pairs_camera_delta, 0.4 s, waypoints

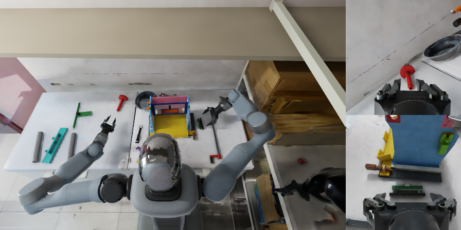R 232 39 1328, -59 52 62, -14 -82 56, 102. L -430 16 1286, 12 -69 72, 82 48 32, 36. Camera 1177, -1 -56 -83

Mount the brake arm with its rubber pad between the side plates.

R: position x=+0 y=+0 z=+0 rotation rx=+0.1 ry=+0.0 rz=+0.0 grip=+1 | L: position x=-150 y=-13 z=+41 rotation rx=-9.1 ry=+6.3 rz=-18.3 grip=+1
